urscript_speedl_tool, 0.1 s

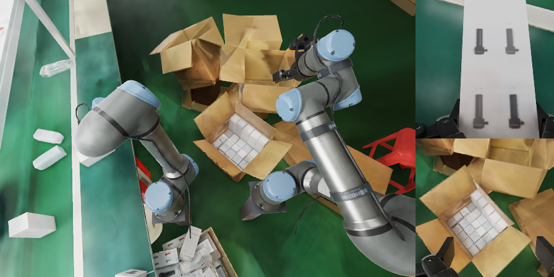R 307 606 579, -3 88 48, 100 -2 10, 88. L -613 980 463, -38 88 -29, -61 0 79, 70. Camera 1029, -2 89 46, 100 2 0

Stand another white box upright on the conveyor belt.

speedl(in_tool([0.000, 0.000, 0.000, 0.00, 0.00, 0.00]), a=5) # right
rq_move(0) # right
speedl(in_tool([0.026, 0.004, -0.033, -0.02, -0.11, -0.01]), a=5) # left
rq_move(54) # left
